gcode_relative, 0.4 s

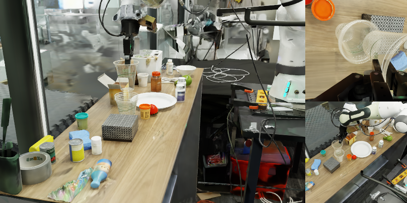R 642 234 246, -4 39 -92, -14 91 39, 6. Camera 275 1392 533, 21 -91 -35, -97 -23 0

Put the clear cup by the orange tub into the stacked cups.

G91 G1 X4.2 Y-3.5 Z-0.5 A0.1 B0.2 C-0.1 S6.3
